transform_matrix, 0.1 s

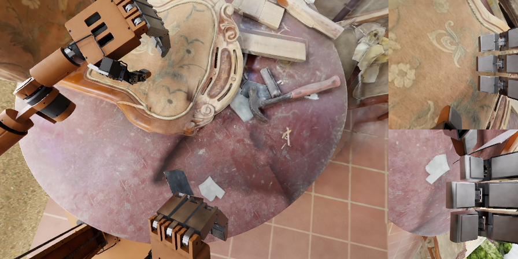R 388 -32 97, 50 -2 -87, -86 -13 -49, 0, tips -141 -62 119, -109 -70 104, -71 -81 96, -52 -108 84. L 469 393 114, 8 0 -100, 67 74 6, 61, tips -132 58 130, -154 125 129, -129 152 129, -104 177 117. Camera 433 63 565, 11 18 -98, 87 -50 1
right matrix: 0.103 -0.861 0.499 0.388 -0.991 -0.129 -0.019 -0.032 0.081 -0.493 -0.866 0.097; gripper: 0.000; thumb: -0.141 -0.062 0.119; index: -0.109 -0.070 0.104; middle: -0.071 -0.081 0.096; ring: -0.052 -0.108 0.084
left matrix: -0.740 0.667 0.081 0.469 0.670 0.743 0.001 0.393 -0.060 0.055 -0.997 0.114; gripper: 0.061; thumb: -0.132 0.058 0.130; index: -0.154 0.125 0.129; middle: -0.129 0.152 0.129; ring: -0.104 0.177 0.117

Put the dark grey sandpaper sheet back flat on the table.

right matrix: 0.119 -0.860 0.496 0.376 -0.989 -0.147 -0.018 -0.034 0.088 -0.489 -0.868 0.092; middle: -0.071 -0.082 0.096; ring: -0.053 -0.108 0.085
left matrix: -0.743 0.665 0.080 0.469 0.667 0.745 -0.001 0.396 -0.061 0.052 -0.997 0.113; gripper: 0.060; middle: -0.128 0.152 0.129; ring: -0.103 0.176 0.117
